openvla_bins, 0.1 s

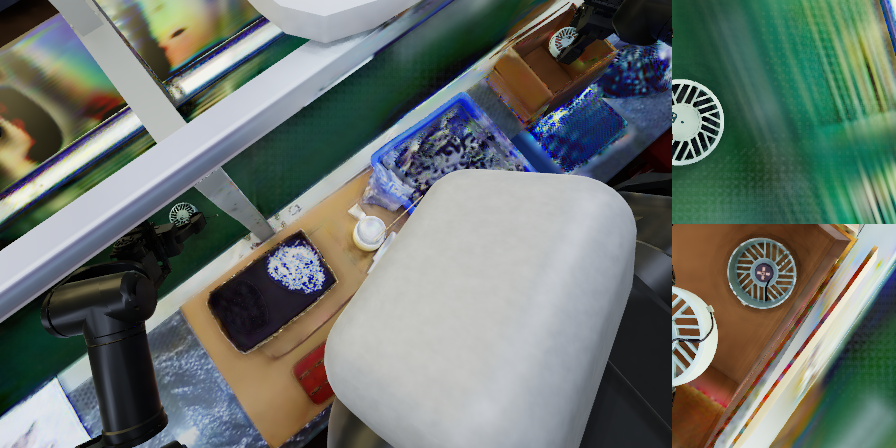R 530 -419 832, 12 -8 99, 32 -94 -11, 65. L -370 -14 834, -15 -37 92, 97 -24 6, 92. Camera 852, 0 -22 -98

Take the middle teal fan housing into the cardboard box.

130 127 144 128 128 128 150 127 127 135 128 128 128 254
